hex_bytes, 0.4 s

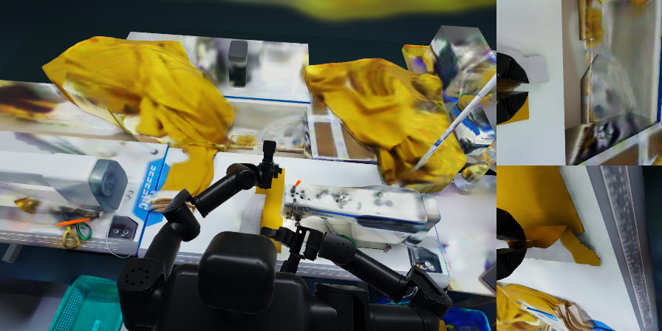R 83 1102 426, -62 64 44, -69 -72 7, 9. L 127 1105 732, 21 73 65, 97 -10 -20, 9. Camera 1165, 2 83 55, 100 -2 0

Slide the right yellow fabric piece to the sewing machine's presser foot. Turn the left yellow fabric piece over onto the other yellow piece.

7E36887C18617FC7D3F007488AC8E8769815775EB2
